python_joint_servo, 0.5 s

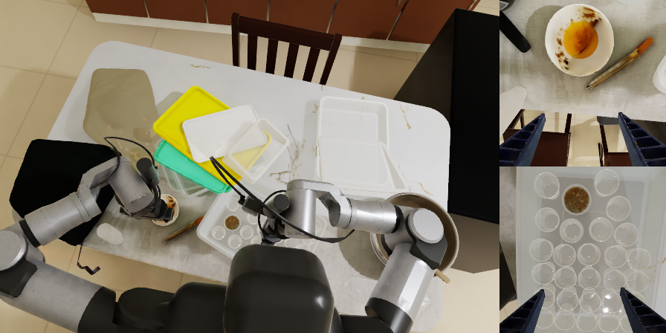R joints -77 -47 56 -124 -79 89 -68, 291 -28 173, 8 25 -97, 94 -34 -1, 79. L joints -48 92 -45 -123 91 81 43, 281 316 152, 0 0 -100, -1 -100 0, 78. Camera 38 22 1218, 38 2 -92, 10 -99 2
right.servo_j([-1.350, -0.812, 0.982, -2.165, -1.381, 1.560, -1.181])
right.gripper.move(0.079)
left.servo_j([-0.844, 1.613, -0.780, -2.149, 1.587, 1.416, 0.753])
left.gripper.move(0.078)

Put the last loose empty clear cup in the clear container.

finish()
